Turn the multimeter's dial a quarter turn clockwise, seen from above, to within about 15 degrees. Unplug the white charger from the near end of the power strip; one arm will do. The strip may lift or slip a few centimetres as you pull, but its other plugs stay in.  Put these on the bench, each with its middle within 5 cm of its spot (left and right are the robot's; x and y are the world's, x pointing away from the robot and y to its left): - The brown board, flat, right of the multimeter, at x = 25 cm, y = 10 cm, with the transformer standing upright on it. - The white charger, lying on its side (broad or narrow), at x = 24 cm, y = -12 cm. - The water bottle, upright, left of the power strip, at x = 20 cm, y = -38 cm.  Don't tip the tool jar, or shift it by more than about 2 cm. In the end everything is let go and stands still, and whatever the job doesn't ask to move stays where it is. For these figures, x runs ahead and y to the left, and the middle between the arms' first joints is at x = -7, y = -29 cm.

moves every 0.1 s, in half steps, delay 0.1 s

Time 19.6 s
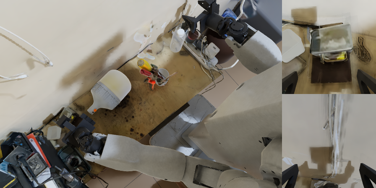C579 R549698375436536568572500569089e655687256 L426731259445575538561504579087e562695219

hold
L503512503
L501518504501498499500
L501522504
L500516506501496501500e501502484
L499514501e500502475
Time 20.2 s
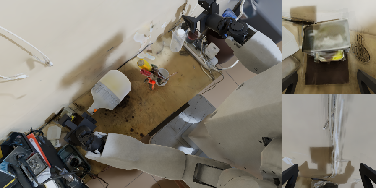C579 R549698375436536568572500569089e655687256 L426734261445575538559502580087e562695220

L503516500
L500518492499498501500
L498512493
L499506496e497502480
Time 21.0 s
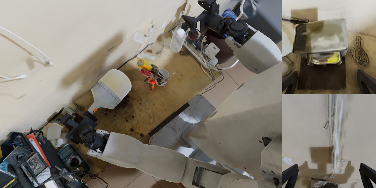C579 R549698375436536568572500569089e655687256 L426737262444573539558502581087e562695216

hold
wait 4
L494506500
L492512500
L489514503
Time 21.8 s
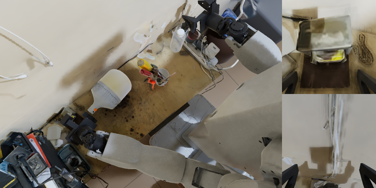C579 R549698375436536568572500569089e655687256 L426738261444574538558502581087e562695215

L492512503e487502479
L493508502e487502470
L497512500
L500514494
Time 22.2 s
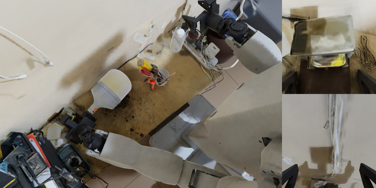C579 R549698375436536568572500569089e655687256 L425740262444573539558501581087e560696213

L500510497497498500477
L500508497497498500477e497500489
L500508497497498500487e496500487
L501510496499500499489
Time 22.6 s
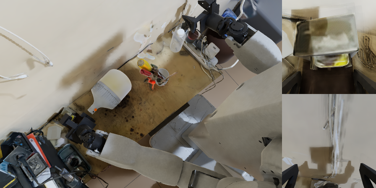C579 R549698375436536568572500569089e655687256 L424740262443573538558502582076e560696211

L503510497499500499489
L503508497499500499489
L503508500
L503508500
L503508497
L503508497
L503508497
L503508497
L503508497
L503508497
L503508497
L503508497
L503508497
L503508497
L501508499
L506494497
L508482494
L521484487499504499490
L534490483500508500490e516496443
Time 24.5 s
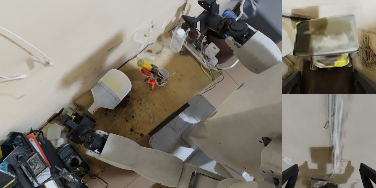C579 R549698375436536568572500569089e655687256 L425740261444574538558502581076e560696209

L545492474501510501490e527492426
L553492465501510501490
L557492458501510501490
L556490457501508501490
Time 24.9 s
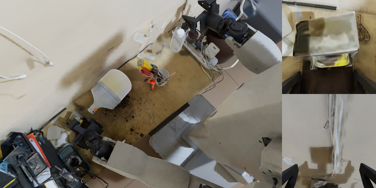C579 R549698375436536568572500569089e655687256 L434740256447575541563502578076e565694198

L556490460501506501490
L555492458501504501490e543474427
L555490458501504501490e541472423
L557492455501506501490
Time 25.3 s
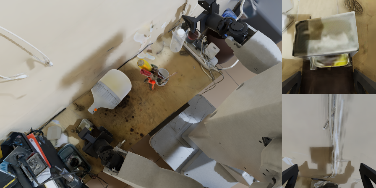C579 R549698375436536568572500569089e655687256 L445740248449574542565502576076e575690188

L552492461
L543490470
L537490480e526474453
L521490490e508482455
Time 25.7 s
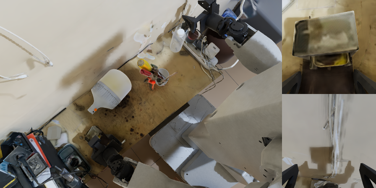C579 R549698375436536568572500569089e655687256 L454740240449575543567502574076e582685179

L517492488501504501490
L517494491
L515492493
L515494493
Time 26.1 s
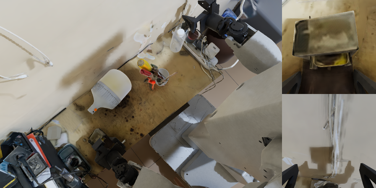C579 R549698375436536568572500569089e655687256 L458740238450574544568502574076e584682173

L516496496e505486474
L516496496e504486470
L515496493
L514496494
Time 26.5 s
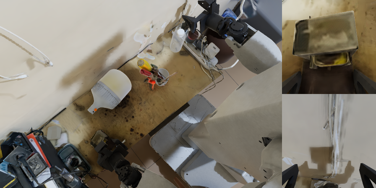C579 R549698375436536568572500569089e655687256 L460740236449574544567502574076e586680170

L508494500
L504494501
L503494503
L501492504
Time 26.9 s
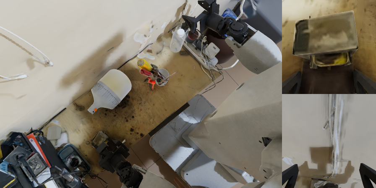C579 R549698375436536568572500569089e655687256 L461740235449574544568502574076e586679168

L501492504
L501494504
L503496503
L501496501
hold
L499498504
L499498504
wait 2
L500498503500500500515
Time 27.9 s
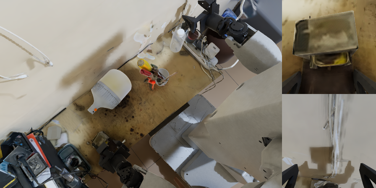C579 R549698375436536568572500569089e655687256 L461740235449574544568502574076e587679168

L499498501500500500515
L499500501500502500512
hold
hold
